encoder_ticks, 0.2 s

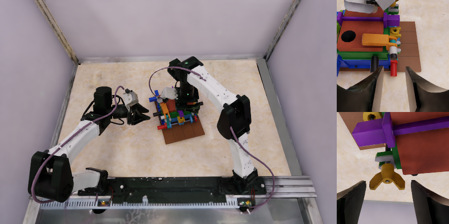R joints 36 122 121 -91 1 -57, 327 -109 147, -5 -1 -100, 100 4 -5, 66. L joints -13 71 41 0 60 25, 270 96 180, 22 -94 -25, -97 -24 6, 32. Camera -159 -17 945, 49 3 -87, 0 -100 -3
2455,3437,3422,1009,2055,1394,66,1898,2859,2514,2043,2734,2327,32

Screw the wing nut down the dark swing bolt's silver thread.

2456,3443,3426,1008,2052,1397,67,1898,2859,2514,2043,2734,2327,33
